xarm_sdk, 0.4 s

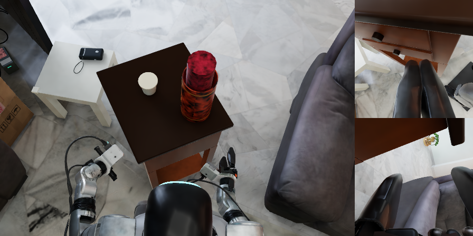R 300 -158 701, 96 -8 -27, 23 -30 92, 55. L 274 225 726, 64 -37 -68, -67 -70 -25, 0. Camera -31 7 1780, 40 2 -92, 5 -100 0
right.set_servo_cartesian([300.3, -158.0, 700.8, 106.2, -15.7, 81.0])
right.set_gripper_position(602)
left.set_servo_cartesian([274.2, 224.5, 725.9, -159.6, -43.7, -58.0])
left.set_gripper_position(0)

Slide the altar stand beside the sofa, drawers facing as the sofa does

right.set_servo_cartesian([312.7, -146.4, 716.3, 101.6, -9.8, 87.9])
right.set_gripper_position(591)
left.set_servo_cartesian([274.3, 224.8, 726.2, -159.6, -43.7, -58.0])
